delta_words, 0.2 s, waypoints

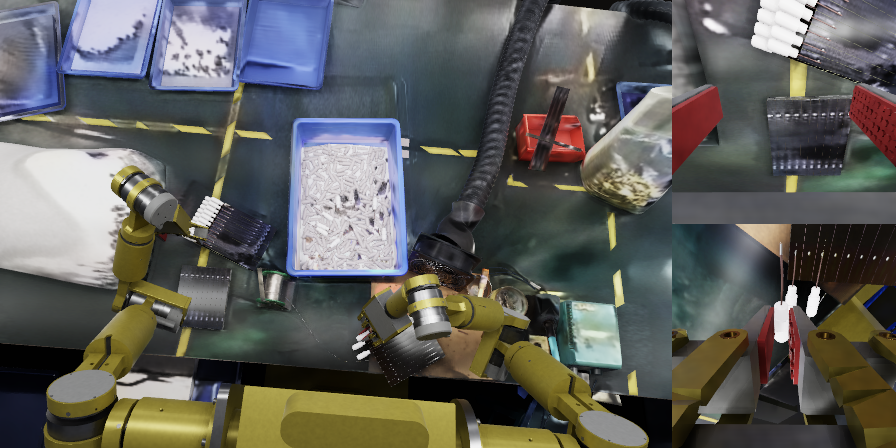R 90 1169 134, -23 96 -14, 51 -1 -86, 10. L -365 1137 363, 0 100 1, 99 0 -10, 83. Camera 1268, 2 94 34, 100 -2 0

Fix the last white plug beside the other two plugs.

R left 2 down 27 near 26 tipnear 1 cw 3 tipleft 1 close 3 L right 0
